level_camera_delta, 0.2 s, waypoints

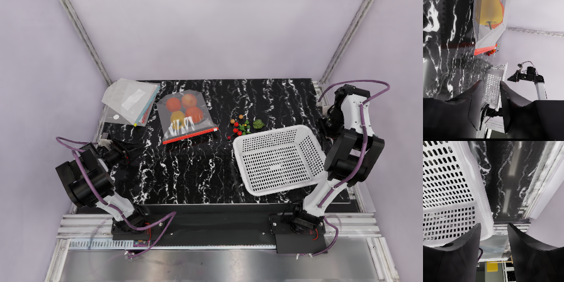R 455 805 449, 6 100 -4, 99 -6 8, 39. L -306 845 471, 62 24 75, 14 -97 19, 26. Camera 948, -1 86 51, 100 1 0

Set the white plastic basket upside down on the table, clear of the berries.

R482494503504487510501 L500500500500500500499
